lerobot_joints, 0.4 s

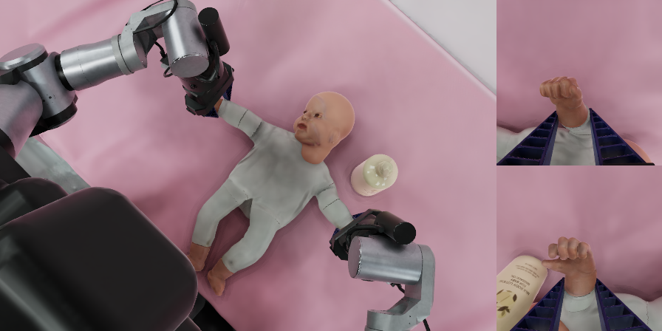R joints -31 -49 31 -100 -56 75 45, 383 -207 66, 16 16 -97, -98 16 -13, 39. L joints -36 36 -24 -90 54 91 -40, 385 167 70, 1 -18 -98, 99 13 -1, 40. Camera 187 -105 1136, 13 13 -98, 69 -73 0
{"right_j1.pos": -31.4, "right_j2.pos": -49.4, "right_j3.pos": 30.8, "right_j4.pos": -99.7, "right_j5.pos": -56.5, "right_j6.pos": 75.1, "right_j7.pos": 44.8, "right_grip.pos": 38, "left_j1.pos": -36.2, "left_j2.pos": 36.0, "left_j3.pos": -23.9, "left_j4.pos": -89.5, "left_j5.pos": 53.8, "left_j6.pos": 90.5, "left_j7.pos": -40.1, "left_grip.pos": 39}

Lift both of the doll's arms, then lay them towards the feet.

{"right_j1.pos": -50.8, "right_j2.pos": -39.1, "right_j3.pos": 42.0, "right_j4.pos": -95.8, "right_j5.pos": -47.9, "right_j6.pos": 98.7, "right_j7.pos": 57.9, "right_grip.pos": 0, "left_j1.pos": -55.4, "left_j2.pos": 29.0, "left_j3.pos": -37.3, "left_j4.pos": -82.4, "left_j5.pos": 48.7, "left_j6.pos": 106.9, "left_j7.pos": -54.2, "left_grip.pos": 0}
